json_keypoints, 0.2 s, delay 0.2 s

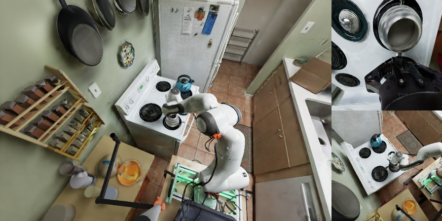R 475 463 108, 7 20 -98, -95 31 0, 25. Camera -166 261 1093, 55 18 -82, 31 -95 0
{"arm": {"points": [466.5, 438.4, 225.6, 496.5, 455.9, 108.5, 453.4, 469.9, 108.4]}}

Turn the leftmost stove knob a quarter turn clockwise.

{"arm": {"points": [463.2, 435.0, 240.6, 508.0, 447.4, 123.6, 435.7, 471.5, 123.3]}}
